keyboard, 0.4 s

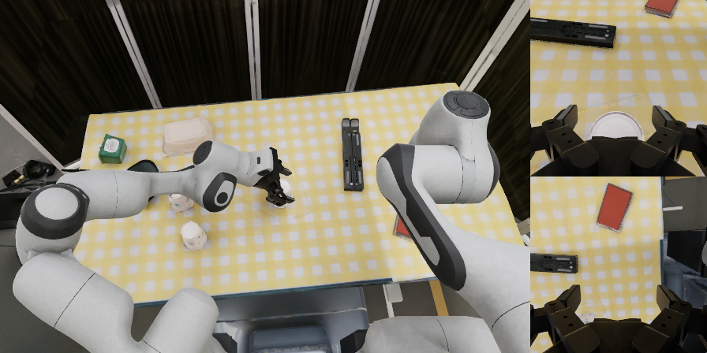R 301 808 388, -1 100 2, -1 2 -100, 85. L 51 1047 521, 70 71 5, 7 1 -100, 85. Camera 1121, -2 88 47, 100 2 0

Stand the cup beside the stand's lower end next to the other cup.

L> a54 r26 s19
